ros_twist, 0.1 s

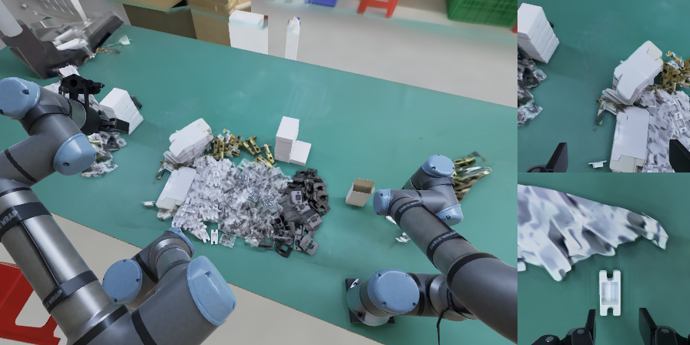R 308 -515 75, 0 0 -100, -75 67 1, 42. L 376 428 439, 49 -2 -87, -3 -100 1, 88. Camera -142 -27 1057, 53 3 -85, 3 -100 -2

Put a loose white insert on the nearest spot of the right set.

right_twist: {linear: {x: 0.000, y: -0.017, z: -0.126}, angular: {x: 0.00, y: 0.01, z: -0.07}}
right_gripper: {position: 0.042}
left_twist: {linear: {x: 0.000, y: 0.000, z: 0.000}, angular: {x: 0.00, y: 0.00, z: 0.00}}
left_gripper: {position: 0.088}
